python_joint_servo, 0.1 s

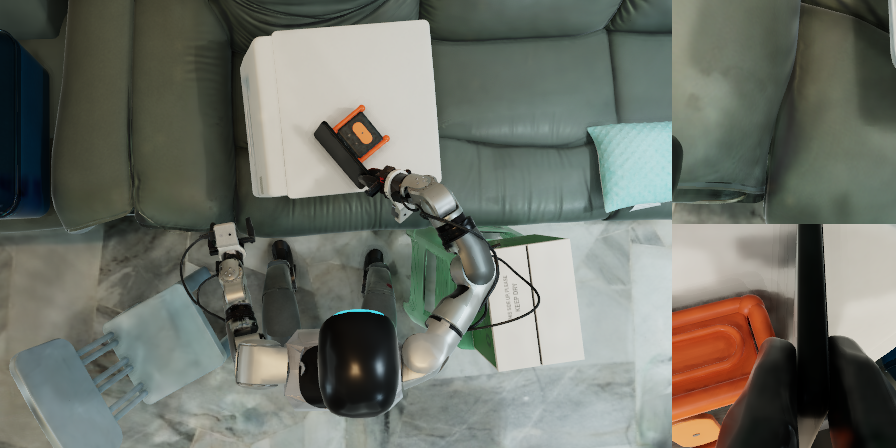R joints -83 -51 61 20 -101 -57 -18, 332 -43 798, 18 59 -79, -63 68 37, 9. L joints -6 8 14 26 -9 6 -6, 213 280 630, 71 18 -68, 19 -98 -7, 78. Camera 274 24 1900, -4 0 -100, 4 -100 0
right.servo_j([-1.456, -0.897, 1.071, 0.354, -1.759, -1.002, -0.315])
right.gripper.move(0.009)
left.servo_j([-0.104, 0.134, 0.245, 0.458, -0.160, 0.103, -0.111])
left.gripper.move(0.078)

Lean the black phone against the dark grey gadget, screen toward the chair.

right.servo_j([-1.478, -0.887, 1.107, 0.396, -1.753, -0.942, -0.330])
right.gripper.move(0.000)
